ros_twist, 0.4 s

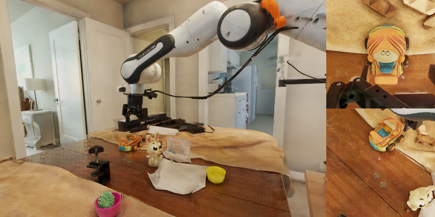R 808 -2 113, 12 0 -99, -99 -5 -12, 89. Camera 194 547 294, 61 -78 -12, -79 -61 -3

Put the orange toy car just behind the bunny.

twist: {linear: {x: 0.011, y: 0.003, z: -0.011}, angular: {x: 0.00, y: 0.00, z: 0.04}}
gripper: {position: 0.089}
